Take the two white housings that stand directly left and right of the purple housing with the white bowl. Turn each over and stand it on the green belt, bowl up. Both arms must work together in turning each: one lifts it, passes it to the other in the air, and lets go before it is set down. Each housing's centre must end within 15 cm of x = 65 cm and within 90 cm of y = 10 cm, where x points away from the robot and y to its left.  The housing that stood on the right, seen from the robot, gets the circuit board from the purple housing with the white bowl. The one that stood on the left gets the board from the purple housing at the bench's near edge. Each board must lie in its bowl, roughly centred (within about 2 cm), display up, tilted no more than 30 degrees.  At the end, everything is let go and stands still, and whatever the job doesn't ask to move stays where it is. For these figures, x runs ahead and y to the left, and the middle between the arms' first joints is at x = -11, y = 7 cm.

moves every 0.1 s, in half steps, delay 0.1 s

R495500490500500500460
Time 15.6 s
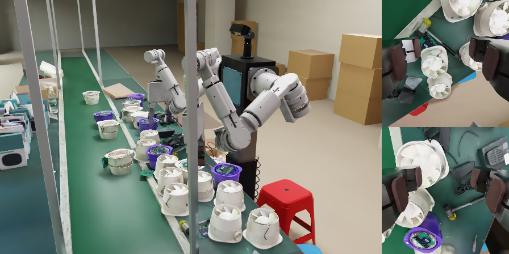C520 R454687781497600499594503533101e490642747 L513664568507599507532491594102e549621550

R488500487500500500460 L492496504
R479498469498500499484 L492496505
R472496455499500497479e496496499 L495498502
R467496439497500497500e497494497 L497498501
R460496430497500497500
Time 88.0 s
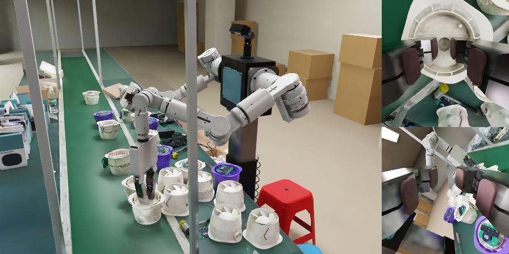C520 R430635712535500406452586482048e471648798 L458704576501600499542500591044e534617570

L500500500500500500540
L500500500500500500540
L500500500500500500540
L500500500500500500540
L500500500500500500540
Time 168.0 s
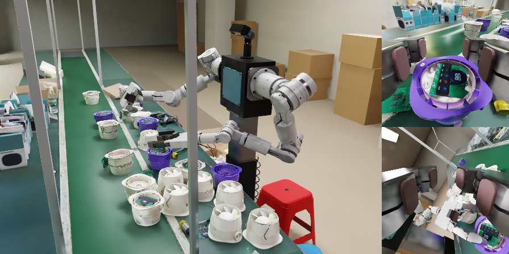C520 R430636712534500406452586483044e471648798 L453689708414524546548502588080e627679646

R500500500500500500505
hold
hold
hold
R500500500500500500505
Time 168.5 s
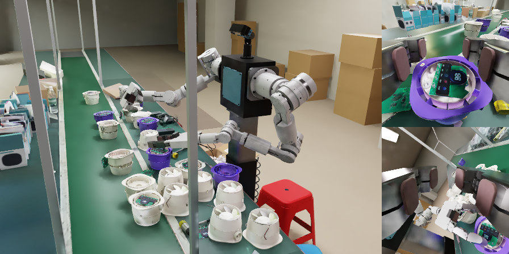C520 R430636712534500406452586483046e471648798 L453689708414524546548502588080e627679646

hold
hold
hold
hold
hold
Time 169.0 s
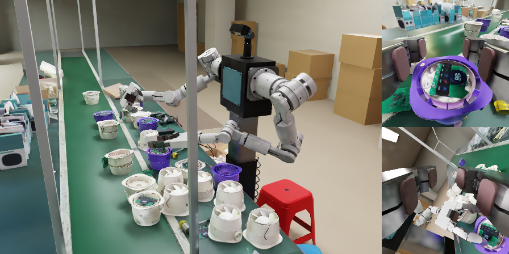C520 R430636712534500406452586483048e471648798 L453689708414524546548502588080e627679646

hold
hold
hold
hold
hold
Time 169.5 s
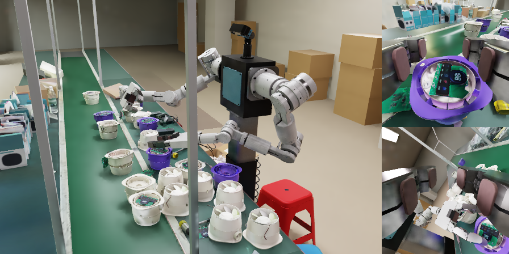C520 R430636712534500406452586483047e471648798 L453689708414524546548502588080e627679646

hold
hold
hold
hold
hold
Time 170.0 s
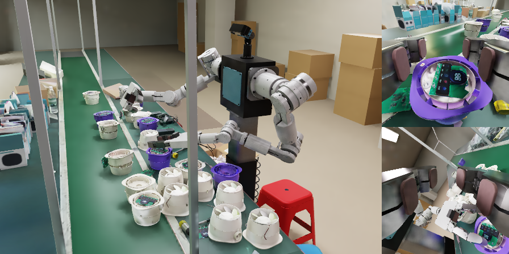C520 R430636712534500406452586483044e471648798 L453689708414524546548502588080e627679646

hold
hold
hold
hold
R500500500500500500505 L500504500499500497464
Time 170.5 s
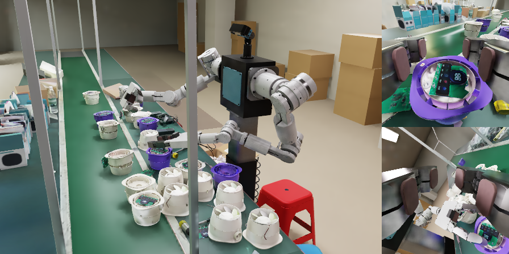C520 R430636712534500406452586483045e471648798 L453689708414524546548502588080e627679646

L500510500500500496464
L499520502498498495500
L499528502496498492500e487508483
R498500499500500500505 L501526503496498492500e483516466
L502522501495500496500
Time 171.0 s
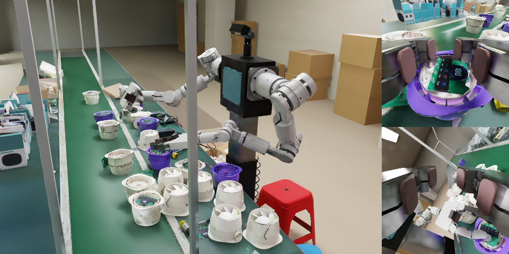C520 R430636712534500406452586483049e471648798 L452693708415530544546501589044e625680645

L502514501
L500506500
Le489512472
Le489512472
hold
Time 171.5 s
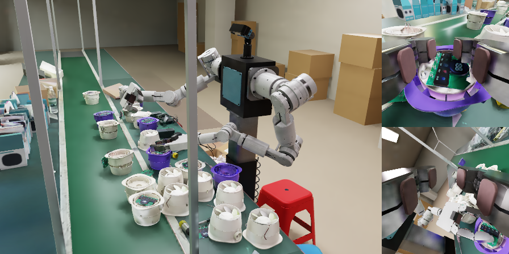C520 R430636712534500406453586483047e471648798 L453696708416531544546501589044e624682641

hold
hold
hold
hold
hold
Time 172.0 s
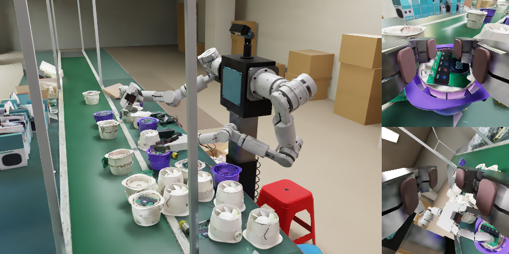C520 R430636712535500406453586483044e471648798 L453696708416531544547501589044e624682640

hold
hold
hold
hold
hold
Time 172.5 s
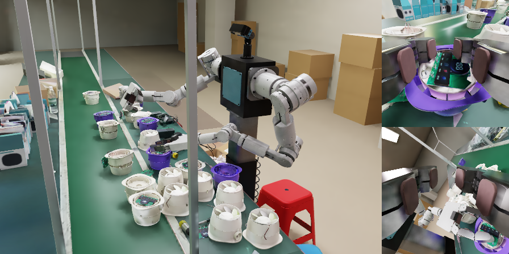C520 R430636712535500406453586483046e471648798 L453696708416531544546501589044e623682640

hold
hold
hold
L500502500
L502502501499500497500
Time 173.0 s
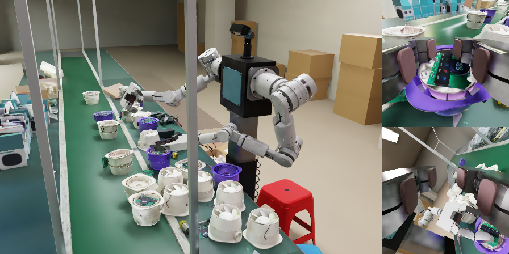C520 R430636712535500406453586483048e471648798 L453696708416531544546501589044e623682639

L504504501e486510474
Le484512462
L502504501
hold
L500504500
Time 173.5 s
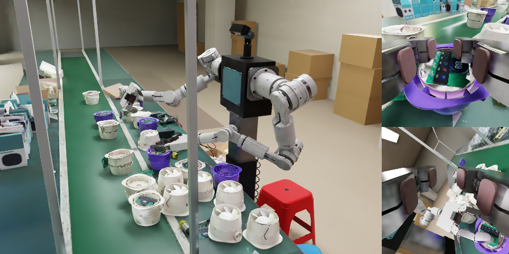C520 R430636712535500406453586483047e471648798 L453696708416532544546501589044e621684635

L500504500e486508475
L500504500499500497500e481508470
L502506501
hold
hold
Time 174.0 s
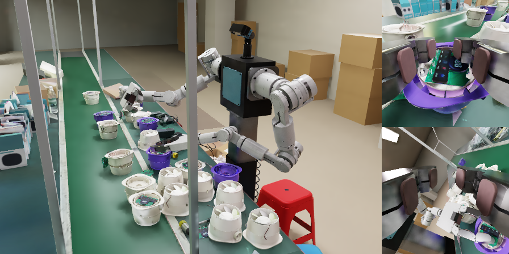C520 R430636712535500406453586483045e471648798 L454697708416533544547502588044e619685631

L500504500e489506479
L498504499e487506476
L500504500
L500502500
hold
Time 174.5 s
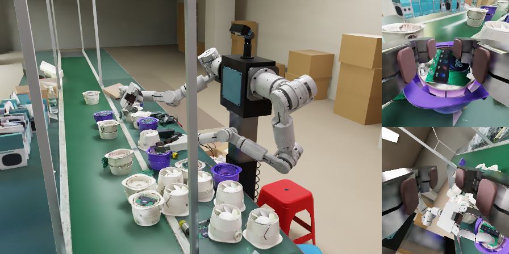C520 R430636712535500406453586483046e471648798 L453698708416533543546501589044e618685629

L501504498
L500500500
L500500500
hold
hold
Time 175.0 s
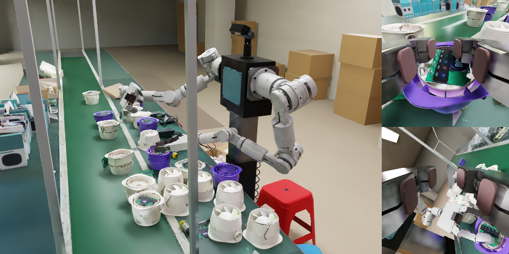C520 R430636712535500406453586483048e471648798 L454698708416533544547501588044e618685629

hold
hold
hold
hold
hold
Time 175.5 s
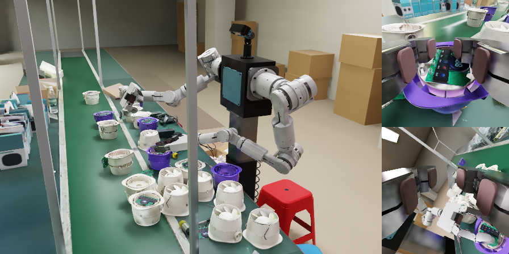C520 R430636712535500406453586483046e471648798 L453698708416533544546501589044e618685629

hold
hold
hold
hold
hold
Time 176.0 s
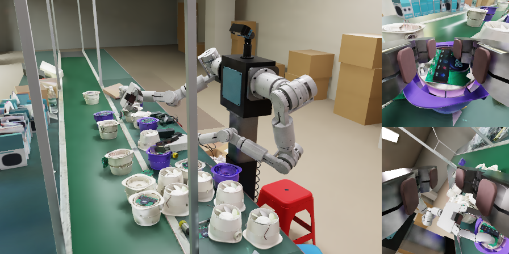C520 R430636712535500406453586483045e471648798 L453698708416533544546501589044e618685629

hold
hold
hold
hold
R500500500500500500505
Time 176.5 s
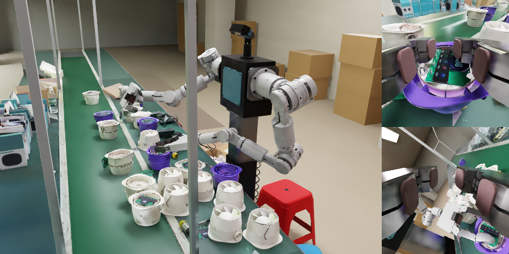C520 R430636712535500406453586483048e471648798 L453698708416533544546501589044e618685629

hold
hold
hold
hold
hold
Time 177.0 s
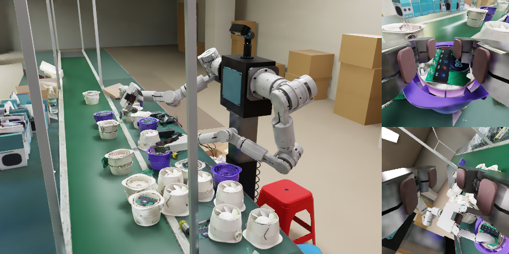C520 R430636712535500406453586483048e471648798 L453698708416533544546501589044e618685629

hold
hold
hold
hold
hold
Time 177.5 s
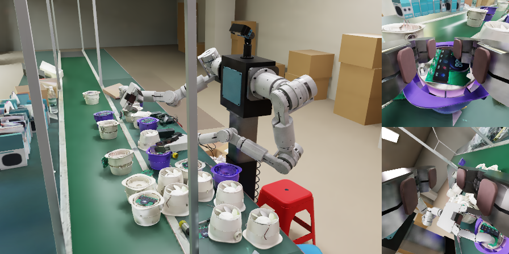C520 R430636712535500406453586483047e471648798 L453698708416533544546501589044e618685629

hold
hold
hold
hold
hold
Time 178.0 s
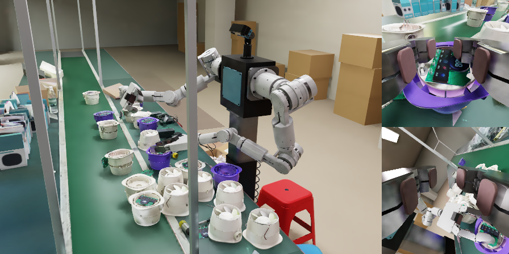C520 R430636712535500406453586483046e471648798 L453698708416533544546501589044e618685629

hold
hold
hold
hold
hold
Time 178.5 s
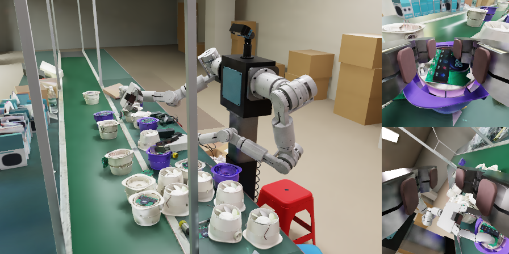C520 R430636712535500406453586483045e471648798 L453698708416533544546501589044e618685629

hold
hold
hold
hold
hold
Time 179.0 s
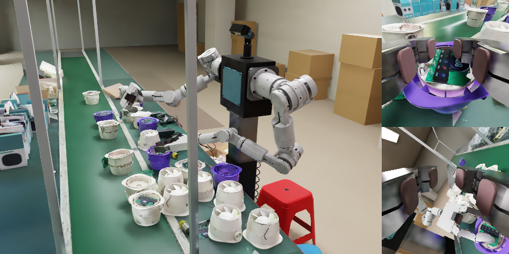C520 R430636712535500406453586483046e471648798 L453698708416533544546501589044e618685629

hold
hold
hold
L500500500500500500495
L500500500500500500495
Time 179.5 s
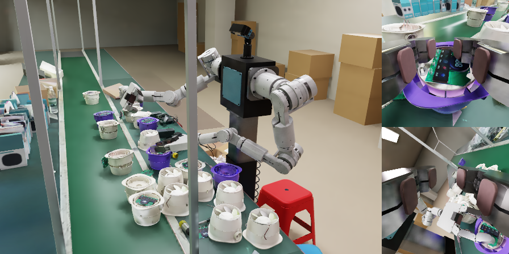C520 R430636712535500406453586483048e471648798 L453698708416533544546501589040e618685629

hold
hold
hold
hold
hold
